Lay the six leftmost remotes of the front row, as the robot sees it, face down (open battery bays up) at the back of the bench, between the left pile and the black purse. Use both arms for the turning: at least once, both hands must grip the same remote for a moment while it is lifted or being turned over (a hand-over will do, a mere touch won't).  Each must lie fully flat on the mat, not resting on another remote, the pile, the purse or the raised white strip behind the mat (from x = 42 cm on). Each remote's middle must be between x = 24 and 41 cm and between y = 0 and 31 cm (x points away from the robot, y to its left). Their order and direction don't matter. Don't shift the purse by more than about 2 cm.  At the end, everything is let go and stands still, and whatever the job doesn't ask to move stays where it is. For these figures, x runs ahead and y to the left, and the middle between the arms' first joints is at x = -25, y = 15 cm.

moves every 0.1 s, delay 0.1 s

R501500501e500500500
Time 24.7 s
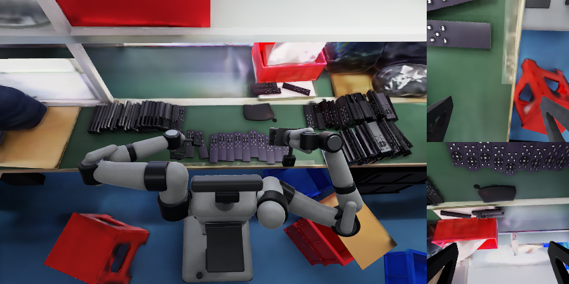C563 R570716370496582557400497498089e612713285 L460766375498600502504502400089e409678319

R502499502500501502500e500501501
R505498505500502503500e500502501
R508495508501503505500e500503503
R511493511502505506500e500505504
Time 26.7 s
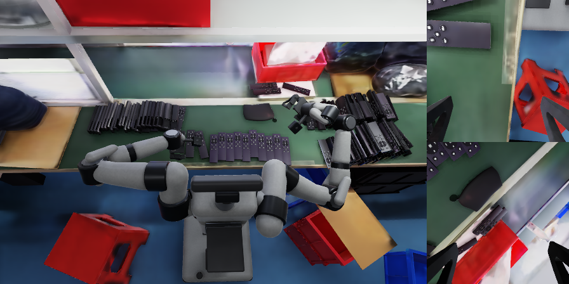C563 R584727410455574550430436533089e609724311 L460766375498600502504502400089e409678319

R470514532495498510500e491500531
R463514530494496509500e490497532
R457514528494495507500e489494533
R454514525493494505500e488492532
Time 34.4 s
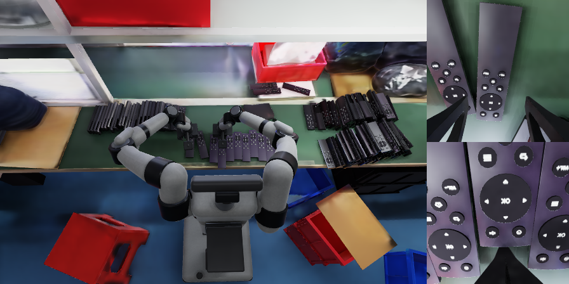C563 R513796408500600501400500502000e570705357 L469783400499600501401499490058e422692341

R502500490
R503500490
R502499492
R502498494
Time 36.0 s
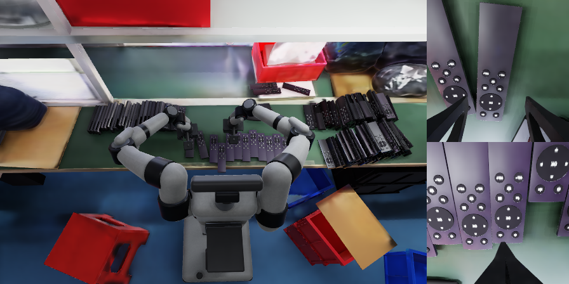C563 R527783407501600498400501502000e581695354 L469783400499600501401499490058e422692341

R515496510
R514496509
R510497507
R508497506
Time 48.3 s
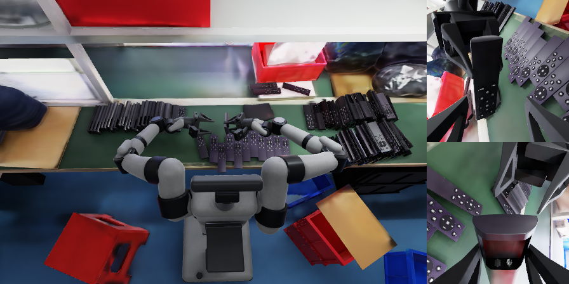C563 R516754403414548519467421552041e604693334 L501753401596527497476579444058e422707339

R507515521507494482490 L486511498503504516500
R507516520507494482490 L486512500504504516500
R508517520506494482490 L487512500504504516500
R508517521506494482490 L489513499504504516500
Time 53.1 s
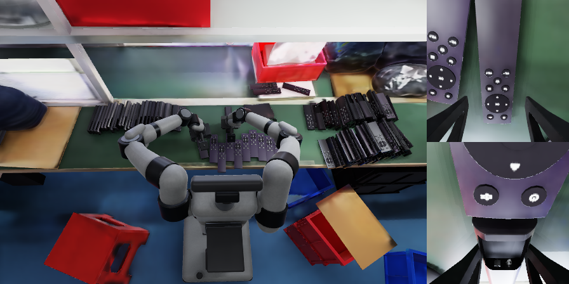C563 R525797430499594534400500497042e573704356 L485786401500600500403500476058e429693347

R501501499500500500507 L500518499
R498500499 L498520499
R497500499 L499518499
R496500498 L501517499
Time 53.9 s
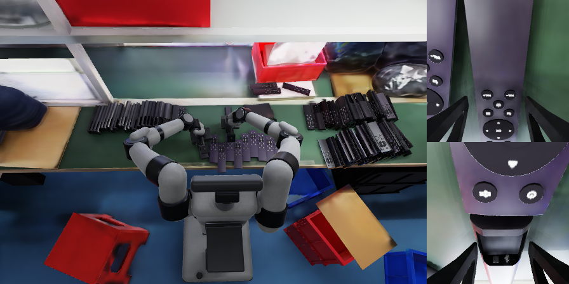C563 R525796429499594534400500497050e574703356 L486796401500600501403500477055e431699348

R500474502500500499514 L499502501500500499478
R500473501500500499514 L499502500500500499482
R500475498500500500509 L499502500500499499491
R502476496 L499502500500499499492
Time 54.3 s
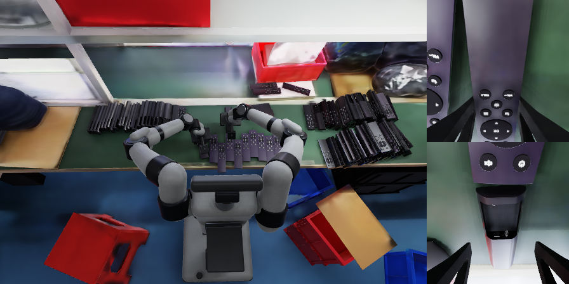C563 R524787430499594535400500498063e577698355 L486796401500600501403500477041e431699348

R502477494498501503500 L499502499499500499492
R501476494497502507500 L499501499
R502476493496504511500 L497499499
R501476493496505514500 L495496500
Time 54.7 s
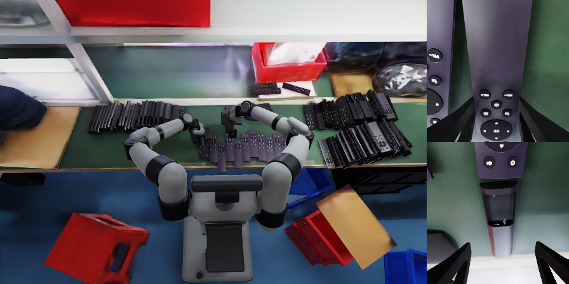C563 R525781427494595531400494501063e581695354 L486796401501600501403501478041e431699348

R500476492496504515500 L496488500
R499476491495504515500 L496480500
R499477489495505516500 L499474502500499496490
R499476489496505516500 L502474502499498491490
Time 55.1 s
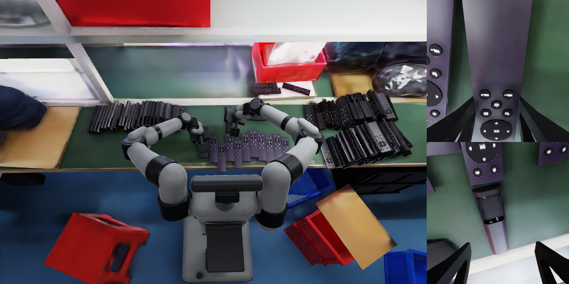C563 R525774423478594525404475509063e588692350 L485792400502600500403502476041e430697347

R499478488495505516500 L501476502497496486490
R499479489495505516500 L501476502496496483490
R498480487495505516500 L503476502496495481490
R498481484495504516500 L504478500496495481490
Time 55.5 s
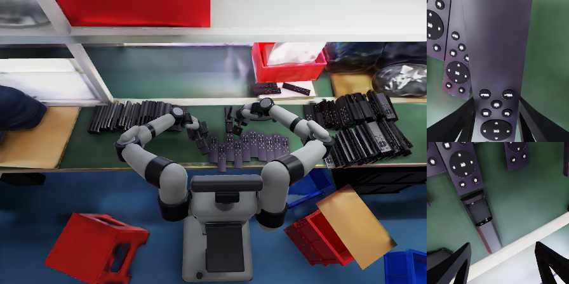C563 R525766418460589521412456519063e594689345 L487782401523597497406521472041e426694344

R498481484495504516500 L503480500495495482490
R499481485495505516500 L503480501495495481490
R498481484495505516500 L506478502496495481490
R497481484495505516500 L506479501495495481490
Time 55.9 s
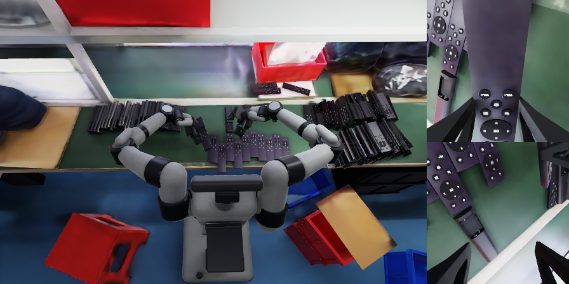C563 R525760412444581518425441529063e599687339 L490774401549587493417544465041e422695342

R497482483495504516500 L507480501495496481490
R497483483495504516500 L508481502496495481490
R497484482495505516500 L510481501495495481490
R497484481495505516500 L511481501495496481490
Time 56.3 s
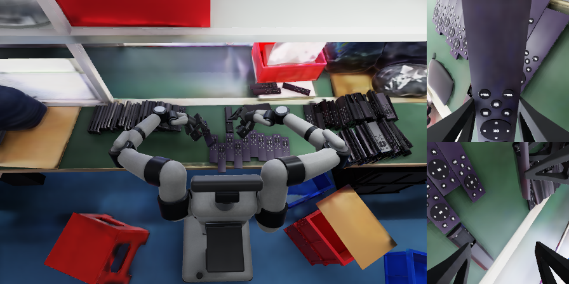C563 R525753406428567518443428539063e604686333 L495765401574567492437564456041e421698340

R496485480494505516500 L512482502496496481490
R496485481494504516500 L516481501496496481490
R494485481495504516500 L518482501495496480490
R493486481495505516500 L518483502496496480490
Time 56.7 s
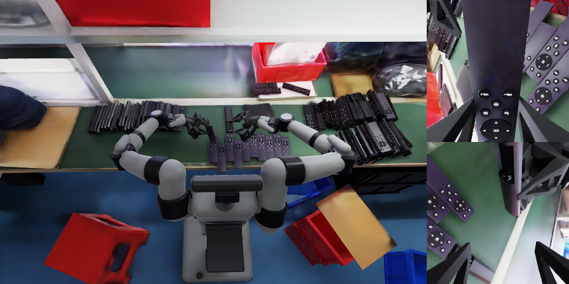C563 R523749399417552519462421548063e607685329 L499758402589545494458575448041e421703340

R495490488496503510500 L512490501498497488490
R495491490497502509500 L512492500497498490490
R493489490497503510500 L512490502497498488490
R491490488496503511500 L514488502498498487490
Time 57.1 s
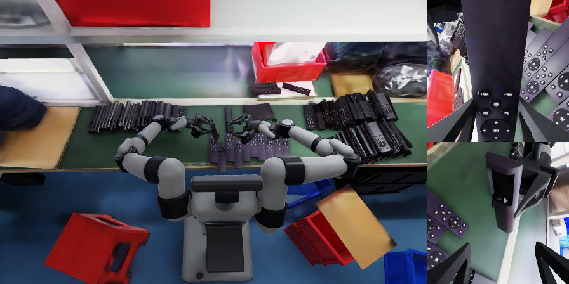C563 R521746394411541521475419554063e608685326 L504755403596529496474579444041e423709340

R495494493498502507500 L509495500499499492490
R495494497499502507500 L507495500499498493490
R493494498498502507500 L506494502499498491490
R491495496497502508500 L507494502499498491490
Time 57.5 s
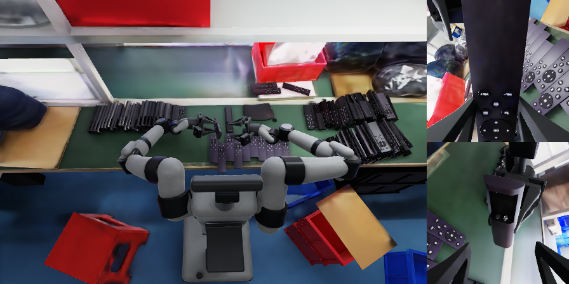C563 R520745392409535523483420557063e609686325 L507754403598518499485580442041e425713340

R492495497498502508500 L508495500498499492490
R492495497498501507500 L507495501498499493490
R492495499497502508500 L506494502499498490490
R492495500497503511500 L506494502498497488490
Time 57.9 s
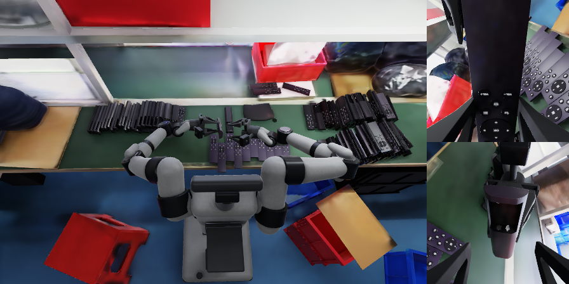C563 R518745392407528524491420560063e609688325 L509752403600507501495580440041e427718339

R494496499498502508500 L504498499498499492490
R497497500499500504500 L502498500499500497490
R500495502 L500495502
R500495502 L500494502
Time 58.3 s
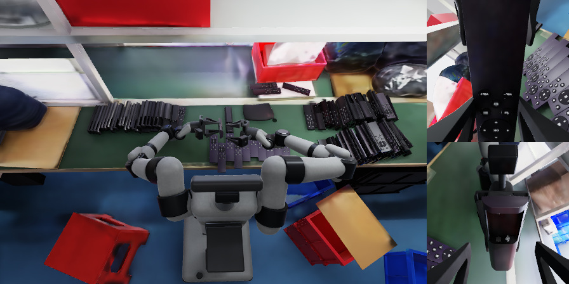C563 R516745391406523525497421562063e608690326 L510753402600500502501578437041e428721339

R499495501 L500495502
R499495501 L500496502
R500496501 L500497501
R500497501 L501498500
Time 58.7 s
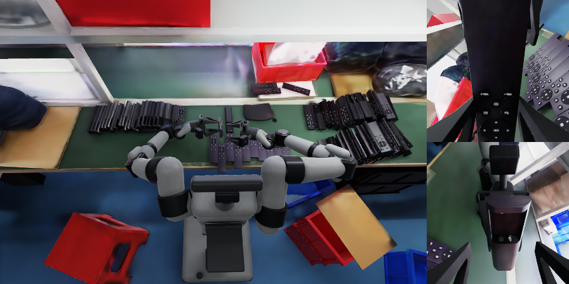C563 R516745391406523525498422562063e608690326 L510753403600500502501578438041e428721339

R500498501
hold
hold
hold
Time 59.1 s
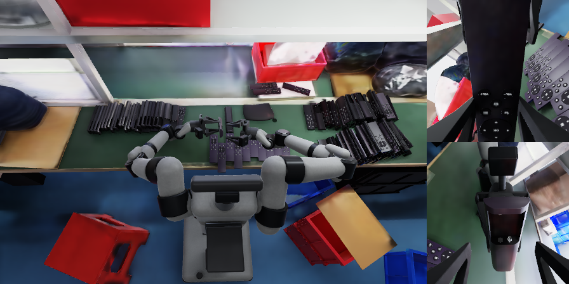C563 R516744391406522525498422562063e608691327 L510753403600500502501578438041e428721339

hold
R492501504
R483502506
R480503507
R482503506
R489504504
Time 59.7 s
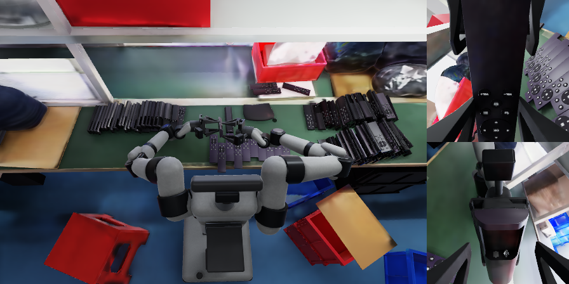C563 R510744393405520525499421562063e607693329 L510753403600500502501578438041e428721339

R493503503
R498504502500501498469
R499503501500501498469
R500503500500500498481
